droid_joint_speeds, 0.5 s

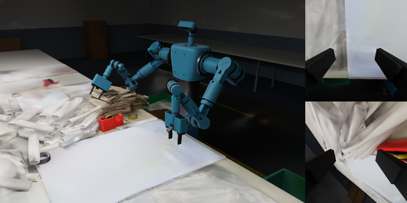R joints 137 -61 57 102 35 -88 -43, 584 -449 268, 62 12 -77, -78 21 -59, 72. L joints -123 -89 105 -109 -14 141 -24, 464 414 221, -1 0 -100, 1 -100 0, 72. Camera 1339 1476 951, -53 -78 -34, -83 56 0

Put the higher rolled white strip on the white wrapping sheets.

[0.02, 0.36, -0.26, -0.11, 0.48, 0.41, 0.83, 0.00, 0.00, 0.00, 0.00, 0.00, 0.00, 0.00, 0.00, 0.00]
